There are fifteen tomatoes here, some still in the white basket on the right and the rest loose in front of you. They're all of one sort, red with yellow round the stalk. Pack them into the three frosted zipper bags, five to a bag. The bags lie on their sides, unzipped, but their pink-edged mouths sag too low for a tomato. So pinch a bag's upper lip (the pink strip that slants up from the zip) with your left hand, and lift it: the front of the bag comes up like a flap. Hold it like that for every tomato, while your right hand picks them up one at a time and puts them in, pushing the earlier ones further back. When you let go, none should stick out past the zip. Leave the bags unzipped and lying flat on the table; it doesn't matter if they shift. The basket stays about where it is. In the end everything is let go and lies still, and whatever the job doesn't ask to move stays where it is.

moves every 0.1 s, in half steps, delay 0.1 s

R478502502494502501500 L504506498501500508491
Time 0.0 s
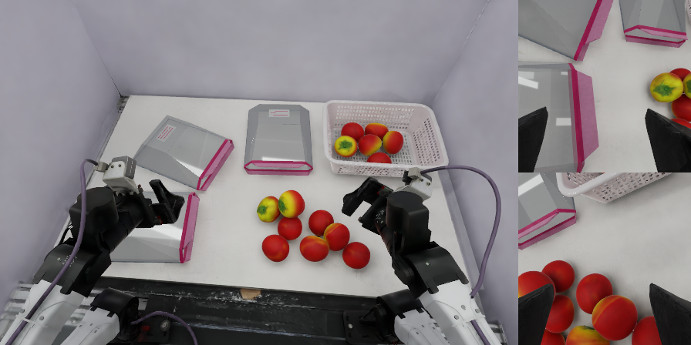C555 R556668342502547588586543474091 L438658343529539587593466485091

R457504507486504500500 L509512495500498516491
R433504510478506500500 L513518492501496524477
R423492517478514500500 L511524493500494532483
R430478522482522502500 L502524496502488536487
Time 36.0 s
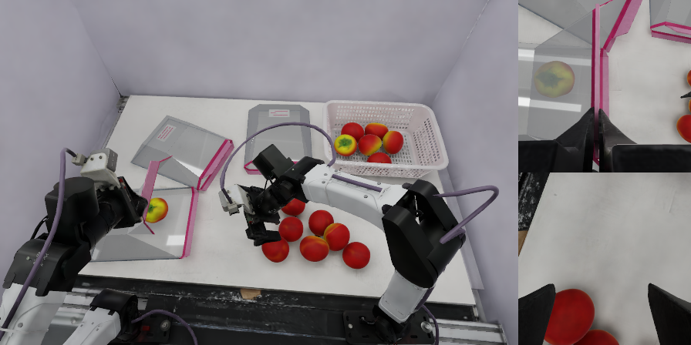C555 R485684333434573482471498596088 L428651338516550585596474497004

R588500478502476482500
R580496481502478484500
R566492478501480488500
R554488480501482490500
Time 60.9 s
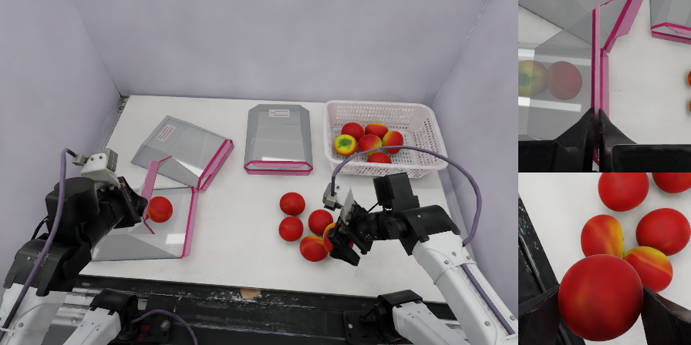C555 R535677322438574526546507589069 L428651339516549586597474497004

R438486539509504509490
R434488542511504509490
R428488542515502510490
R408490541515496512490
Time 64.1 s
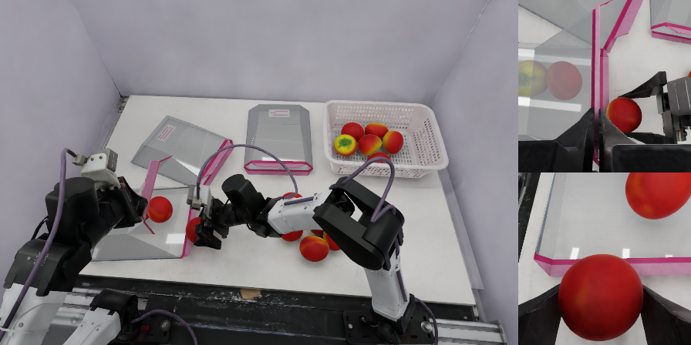C555 R449693337409541501503504600069 L428651339516549586597474497004

R410476504508502533490
R414478502506504532490
R422480503503506530490 L504496502
R416482506504506532490 L504496502
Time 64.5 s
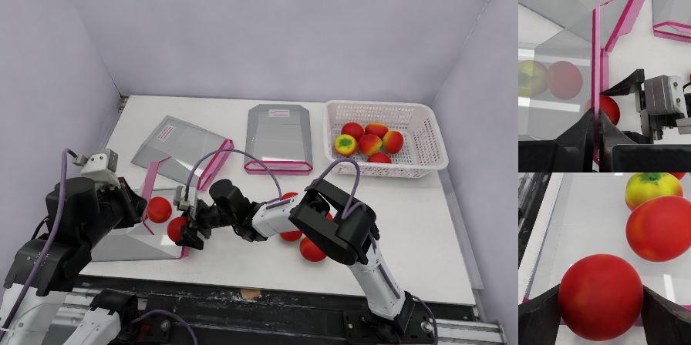C555 R437693338405530500501502600069 L428651338515550585597475498004

R422482503503508530490 L504496502
R446480502503508524490 L502494502
R456482503502510520490 L502494502
R460482505502510518490 L502494502
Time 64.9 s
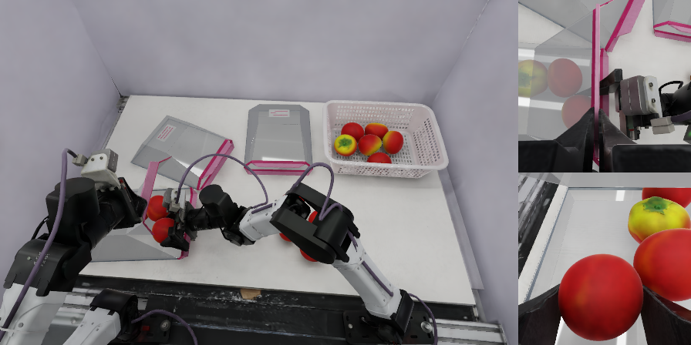C555 R426694337402520498499502600069 L428651338515550585597475498004

R458482507502510518490 L502494502
R462482504502510518490 L502494502
R466482504502510516490 L502496502
R468484504502510516490 L504496502
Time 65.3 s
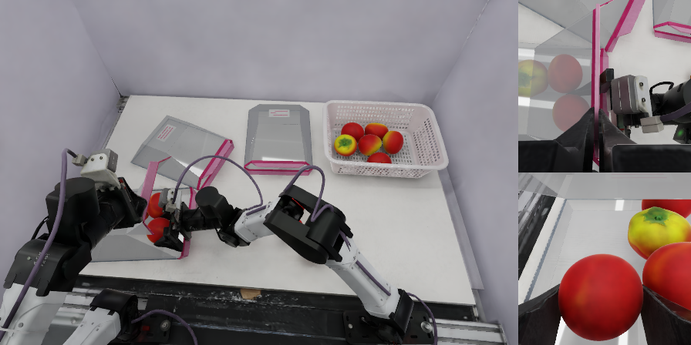C555 R423694338401516498499502600069 L428651338515550585597475498004

R472484503502510514490 L504494500
R474484503503510512490 L504496500
R482484502503508510490 L502496500
R486484502501508510490 L502496500
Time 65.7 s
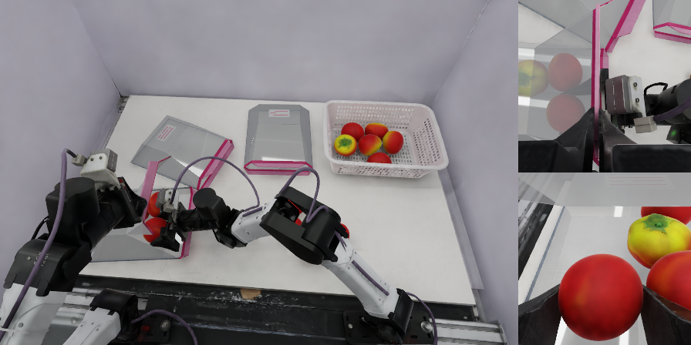C555 R420694338401513499499502600069 L428651339514550586597475499004

R490484501501508510520 L502498500
R492482501501508510520
R492484501501508510519
R492484501501508508500
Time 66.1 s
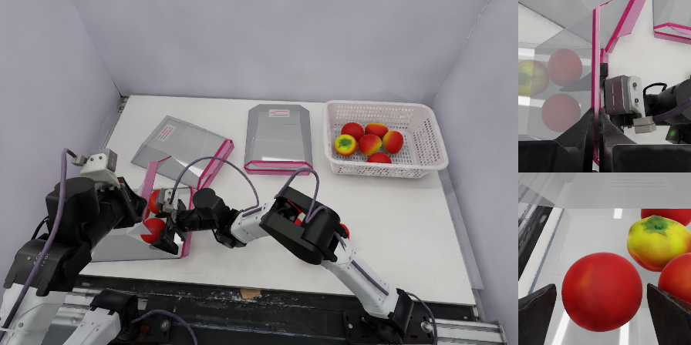C555 R420694338401513499499502600087 L428651339514550586597475499004

R494486501501508508500
R494486501501508508500
R494488501501508506500
R496494498500506504500
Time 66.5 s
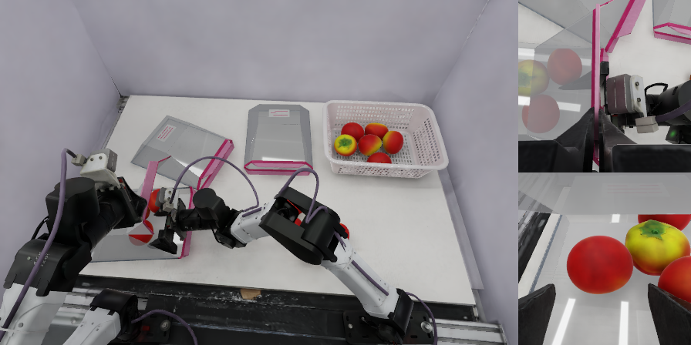C555 R419692339401511501501501600088 L428651339514550586597475499004

hold
R502504498
R504508498
R504510496
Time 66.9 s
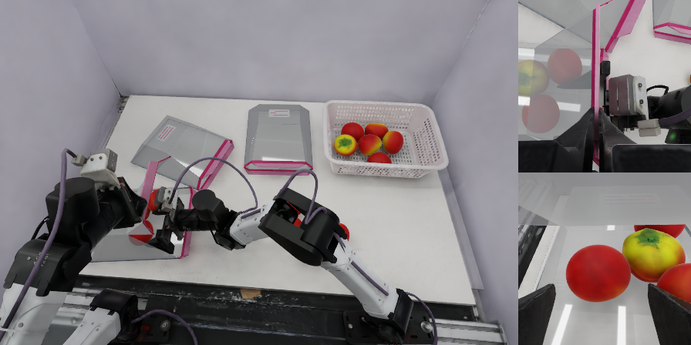C555 R418691339400508503503501600088 L428651339514550586597475498004

R504510496
R504508496
R504508496
R502508496
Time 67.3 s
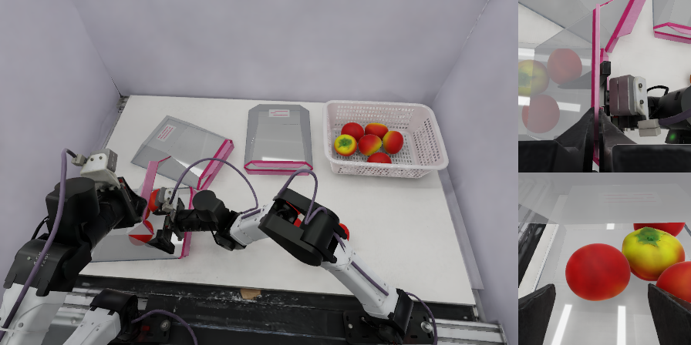C555 R418691339400508504504501600088 L428651339514550586597475498004

R502506496
R502506496
R524498497499498490500
R546488497500498482500
R572476498499500474500
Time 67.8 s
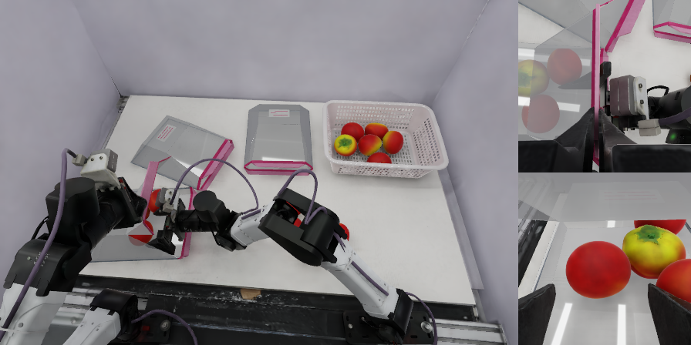C555 R419691339400509504504501600088 L428651338515550585597475498004

R581440503503498473500
R584414509505496475500 L500496502
R562426513508498483500 L500496502
R570446518504500479500 L500496502
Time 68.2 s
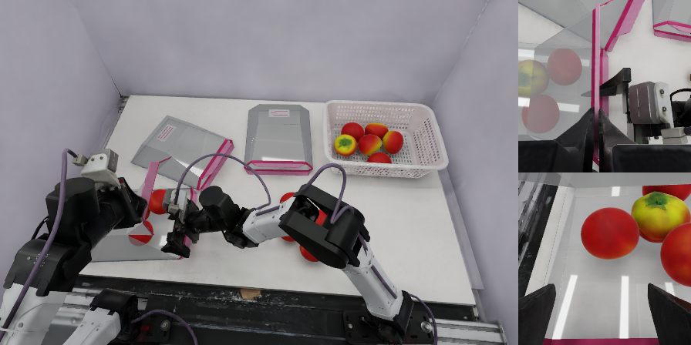C555 R430689335403525503503503600088 L428651338515550585597475498004

R582468513499502474500
R598476511496504466500
R580466513499504476500
R581456519498510478500
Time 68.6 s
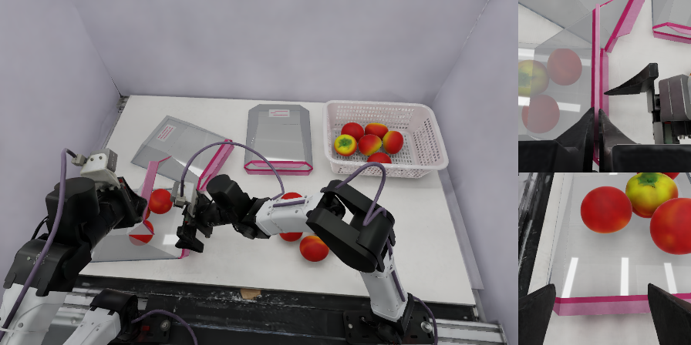C555 R441686336407538503505504600088 L428651338515550586597474498004

R587464522495518476500
R589478522491520473500
R596480531489530473500
R597480537487538473500
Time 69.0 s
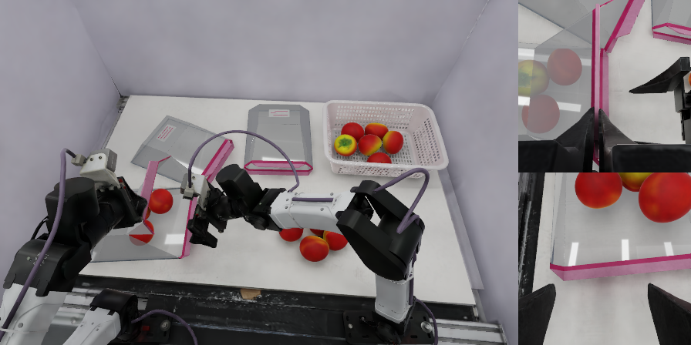C555 R451681337412547507512507599088 L428651338515550586597474498004

R605484540483544472500
R611484542480550470500
R584486533485538478500
R586486530484540480500
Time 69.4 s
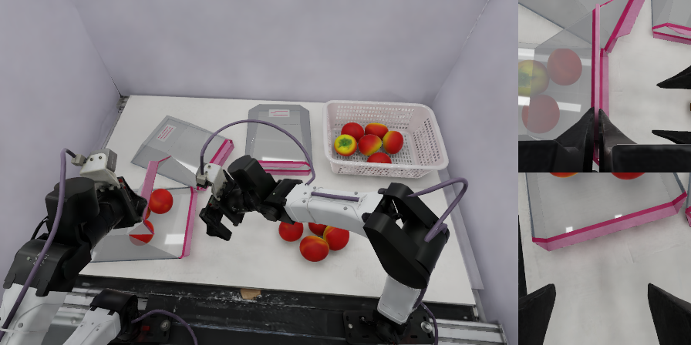C555 R464680341421559518530511595088 L428651338515550586597474498004

R588486530484540480500
R576482530486536483500
R584474535488538483500
R588470534488540481500
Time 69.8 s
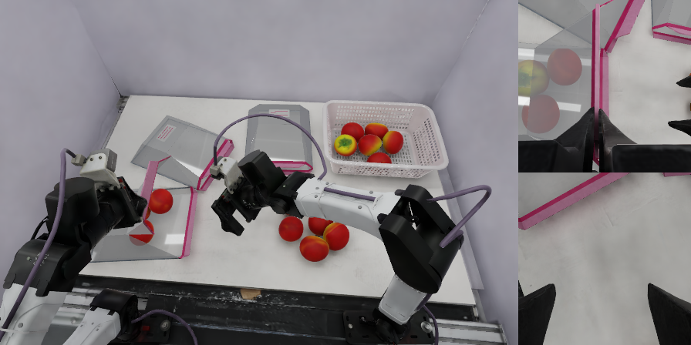C555 R474682343431568523544514589088 L428651338515550586597474498004

R574468532490534485500
R581464537490536485500
R583462541490538487500
R575462538493534489500
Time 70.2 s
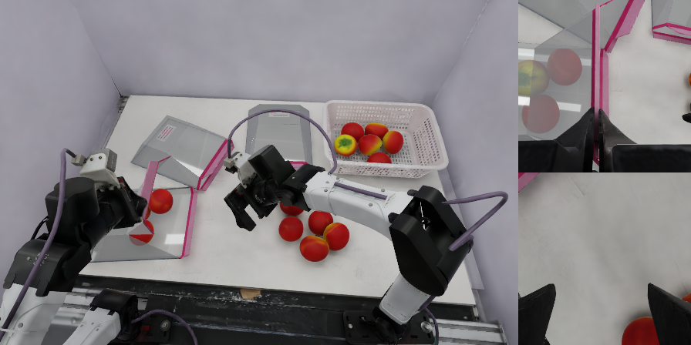C555 R486683346443578527559515579088 L428651338515549586597474498004

R583468539492536487500
R585472537492536487500
R582474535492534487500
R585476537494534487500
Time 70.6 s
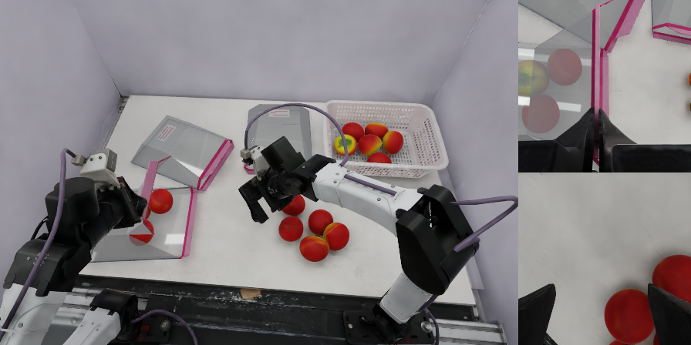C555 R496684349453583529570515570088 L428651338515549586597474498004

R574476534497530488500
R568478533497528490500
R560478529499524492500
R547476527499520494500
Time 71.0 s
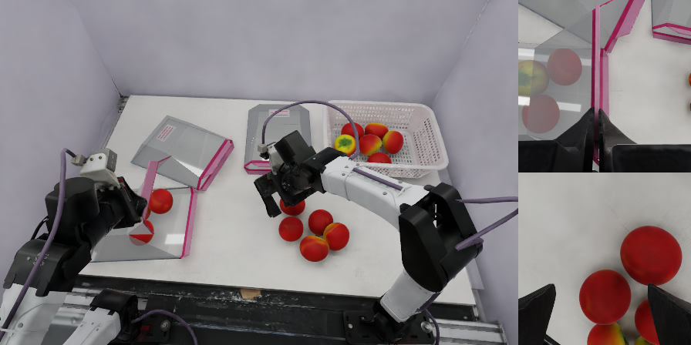C555 R507686352464589530580513559088 L428651338515549586597474498004

R537476526501518494500
R531476525502516496500
R529478525502514496500
R529480525502514498500
